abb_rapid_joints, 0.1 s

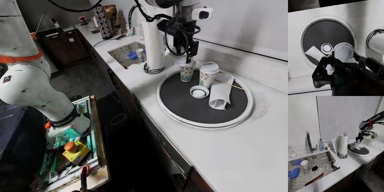R joints 1 14 -10 -105 5 121 -9, 622 -84 193, 2 3 -100, 4 100 3, 77. Camera 266 -511 477, 20 71 -68, 90 -41 -15
MoveAbsJ [1.4,14.2,-10.4,-105.0,4.8,120.8,-9.1], vmax, fine, tool0;
g_MoveTo 76.9;

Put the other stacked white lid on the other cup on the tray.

MoveAbsJ [2.6,21.3,-9.6,-95.0,4.0,117.0,-5.1], vmax, fine, tool0;
g_MoveTo 36.8;
